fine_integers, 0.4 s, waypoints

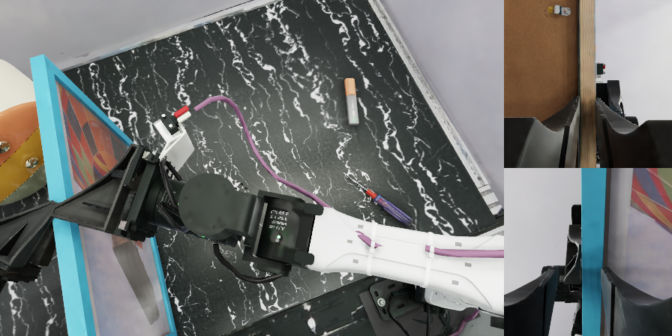R 285 171 343, 59 81 -4, -2 -3 -100, 42. L 300 211 332, 74 -67 0, 2 3 100, 15. Camera 142 2 757, 27 -10 -96, -35 -94 0
28506,17106,34291,-15551,5029,-4842,4223,30002,21094,33221,14560,6761,6228,1504

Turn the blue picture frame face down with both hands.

27707,16125,32491,-15802,4947,-5233,4374,29511,21493,33021,14660,6728,6458,0
